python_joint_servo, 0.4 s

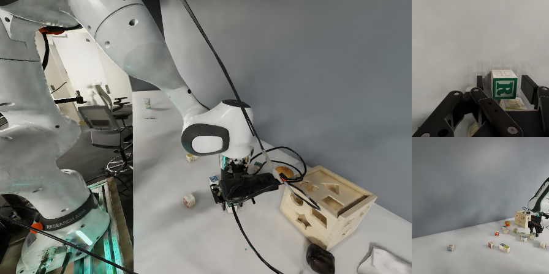R joints -27 10 -5 -138 0 150 -97, 420 -267 23, 0 -1 -100, -91 42 0, 55. Camera 163 -496 450, 52 73 -45, 81 -59 -4
arm.servo_j([-0.475, 0.181, -0.088, -2.415, 0.005, 2.626, -1.693])
arm.gripper.move(0.055)

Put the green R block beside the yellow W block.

arm.servo_j([-0.475, 0.179, -0.088, -2.417, 0.007, 2.626, -1.697])
arm.gripper.move(0.015)
